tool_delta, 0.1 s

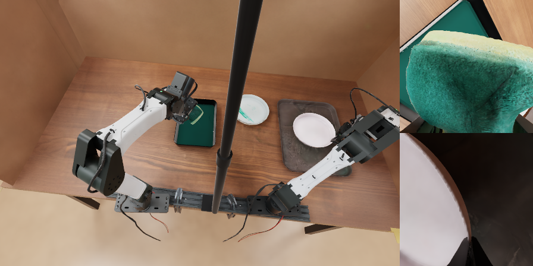R 611 806 456, -27 93 25, 71 37 -59, 2. L -35 673 512, 20 83 52, 58 -53 62, 49. Camera 870, 2 86 52, 100 -2 0

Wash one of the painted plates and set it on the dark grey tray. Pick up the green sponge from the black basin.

R498511517504496500498 L500500500500500500495
